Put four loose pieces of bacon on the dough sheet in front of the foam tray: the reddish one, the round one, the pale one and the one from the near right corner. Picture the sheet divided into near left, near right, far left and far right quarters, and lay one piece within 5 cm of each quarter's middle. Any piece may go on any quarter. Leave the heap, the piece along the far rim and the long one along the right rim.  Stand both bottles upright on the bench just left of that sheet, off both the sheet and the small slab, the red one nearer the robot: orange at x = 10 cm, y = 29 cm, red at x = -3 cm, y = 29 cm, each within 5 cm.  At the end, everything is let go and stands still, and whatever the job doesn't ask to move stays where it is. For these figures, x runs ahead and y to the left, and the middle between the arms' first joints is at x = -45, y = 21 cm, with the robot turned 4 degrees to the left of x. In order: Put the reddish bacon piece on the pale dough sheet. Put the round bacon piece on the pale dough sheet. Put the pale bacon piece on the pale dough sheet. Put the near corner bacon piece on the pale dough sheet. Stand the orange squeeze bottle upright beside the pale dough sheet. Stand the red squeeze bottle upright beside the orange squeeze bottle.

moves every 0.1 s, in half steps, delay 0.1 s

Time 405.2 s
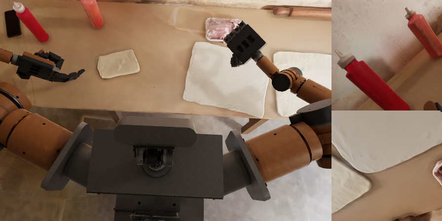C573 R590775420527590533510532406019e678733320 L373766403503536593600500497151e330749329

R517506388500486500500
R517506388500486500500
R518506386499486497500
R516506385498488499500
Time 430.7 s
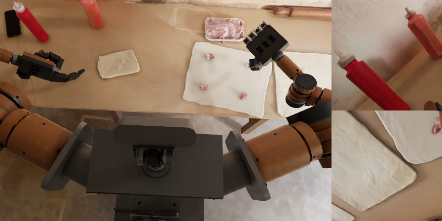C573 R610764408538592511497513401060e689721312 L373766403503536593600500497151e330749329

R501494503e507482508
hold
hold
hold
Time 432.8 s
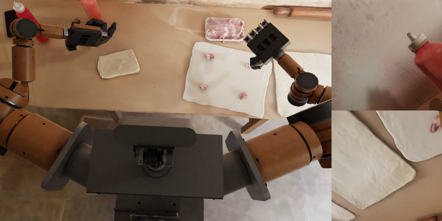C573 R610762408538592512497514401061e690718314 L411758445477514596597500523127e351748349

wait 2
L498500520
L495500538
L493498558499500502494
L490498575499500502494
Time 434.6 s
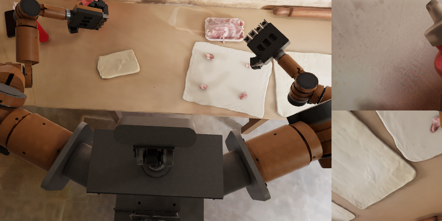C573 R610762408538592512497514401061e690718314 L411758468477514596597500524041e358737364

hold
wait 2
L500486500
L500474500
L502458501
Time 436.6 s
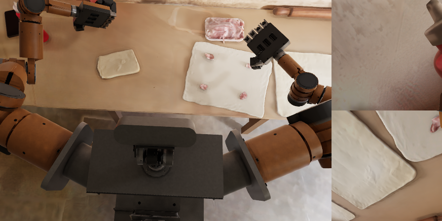C573 R610762408538592512497514401061e690718314 L426746461481515597598500519042e364735367

L608498450500510500500
L608498450499510497500
L608500450501510498500
L609500449501510498500
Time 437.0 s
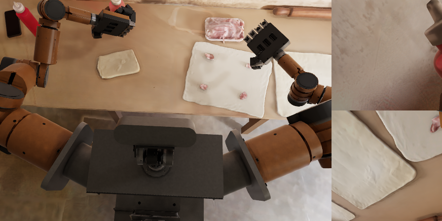C573 R610762408538592512497514401061e690718314 L450746450488515598599499512042e375738365

L612498448499512497500
L609498449498510499500
L609498449500510500500
L609500449501510498500
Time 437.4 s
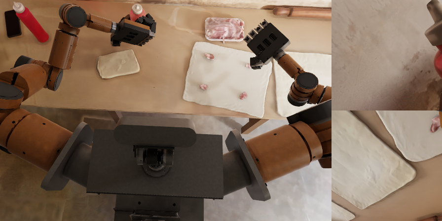C573 R610762408538592512497514401061e690718314 L473746439496516599600499505042e388738362

L597506454499510497500
L584512460498510499500
L547534478
L519552490
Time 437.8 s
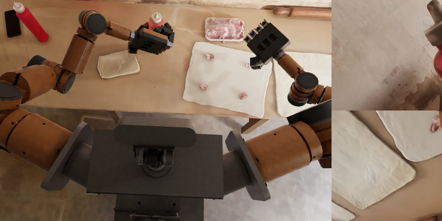C573 R610762408538592512497514401061e690718314 L492749430503516599600498498042e399737359

L505546496
L501528498
L500520500
L500518500
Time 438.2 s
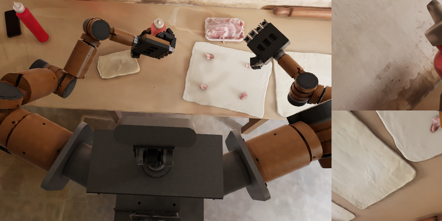C573 R610762408538592512497514401061e690718314 L493756430503516599600498498042e399740356

L500510500
hold
hold
hold
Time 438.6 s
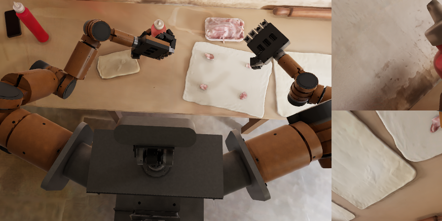C573 R610762408538592512497514401060e690718314 L494758430503516599600498498042e399740355

L500502500500500500536
L500502500500500500536
L501500498500500500511
hold
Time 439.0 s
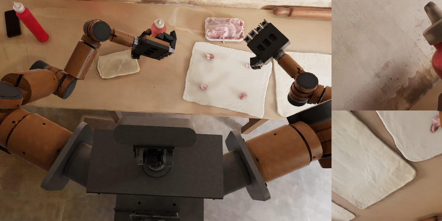C573 R610762408538592512497514401060e690718314 L494758430503516599600498498077e399740355

hold
hold
L491500500500500500540
L484500500500500500540
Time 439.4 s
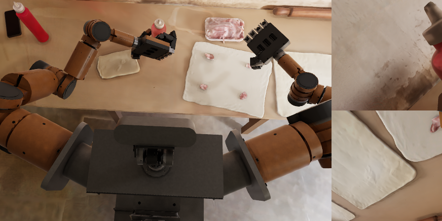C573 R610762408538592512497514401060e690718314 L493758429503516599600498497089e398741355

L490500501500500500518
L497500501500500500505
hold
hold
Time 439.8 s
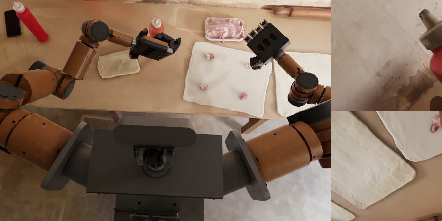C573 R610762408538592512497514401060e690718314 L492758429503516599600498497121e397741355

hold
L496500482
L492500466
L487502442500500500506
L481502423500500500506
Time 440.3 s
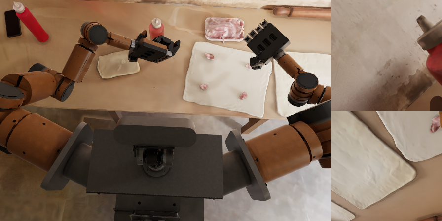C573 R610762408538592512497514401060e690718314 L490758424503516599600497498123e395744353

L447504447
L415502480500504500500
L394502500499506502500
L386504512499506502500
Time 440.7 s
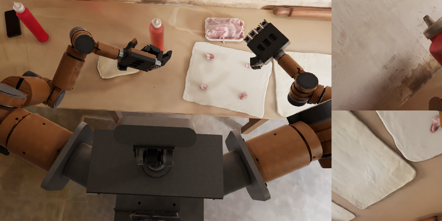C573 R610762408538592512497514401060e690718314 L477758415505517598600497495127e383750348

L384504515
L380504513502502501500
L383504512
L381504511499502502500
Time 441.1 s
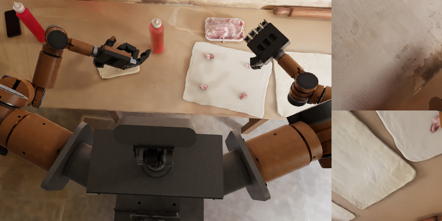C573 R610762408538592512497514401060e690718314 L452758417508516598600497492127e364751348

L382504510e411486487
L382502510
L381504507
L381504507
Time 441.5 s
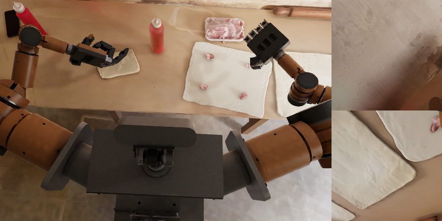C573 R610762408538592512497514401060e690718314 L426758419510516598600498491127e345749344

L382504505501500503500
L381504507
L381502507
L381502504500496500500
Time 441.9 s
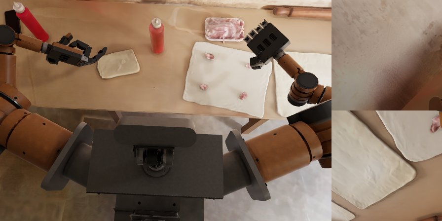C573 R610762408538592512497514401060e690718314 L401758421510515598600499490127e332745339

L381502504e465488476
L382504505499496502500
L382502505502494501500
L383502503
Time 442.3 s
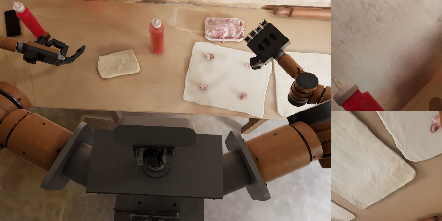C573 R610762408538592512497514401060e690718314 L375758422508515599600499492127e323741335

L383502503499496502500
L383500503499494502500e445450488
L391502503e446446486
L396506501499496502500
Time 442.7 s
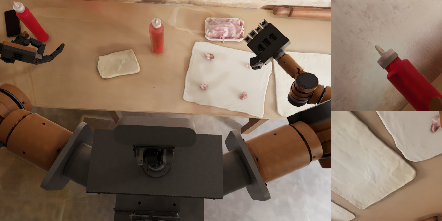C573 R610762408538592512497514401060e690718314 L350758423505513599600499495127e314734332

L427502503
L451500502
L477500501e482476492
L496502500e486486488
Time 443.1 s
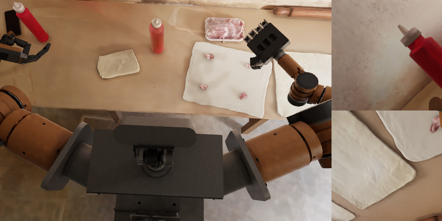C573 R610762408538592512497514401060e690718314 L336758423503513599600499497127e310727333

L497504496
hold
hold
hold
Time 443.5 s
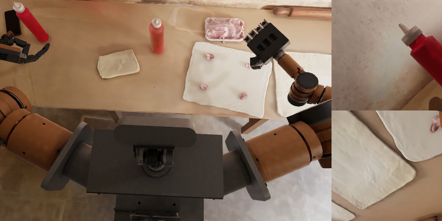C573 R610762408538592512497514401060e690718314 L336758423503514599600500497127e308725333

hold
L504500518500498500500
L506498535
L509494553500500500495
L510492568500500500495e510458560
L511492561500498500487e511460554
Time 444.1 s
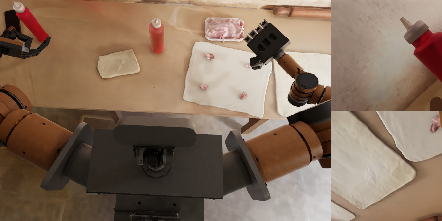C573 R610762408538592512497514401060e690718314 L337758432502514599600500498121e310722340

L510496547499500502488
L512496539500500500485
L512494536500500500485
L510498519500500500475
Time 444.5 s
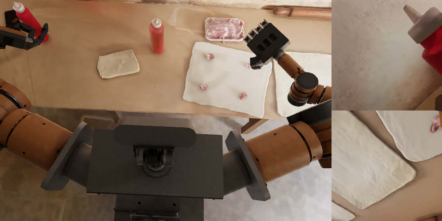C573 R610762408538592512497514401060e690718314 L339757442502514599600500498094e313716349

L510496506501500498476
L507500499500500500479
L506500501500500500480
L503500499502500501483
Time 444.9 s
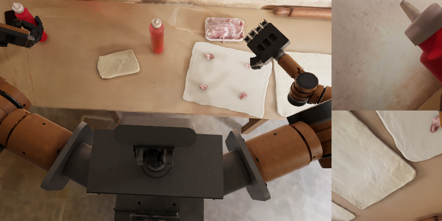C573 R610762408538592512497514401060e690718314 L341757444502514599600500498050e314715351

L500500500500500500486
hold
hold
hold
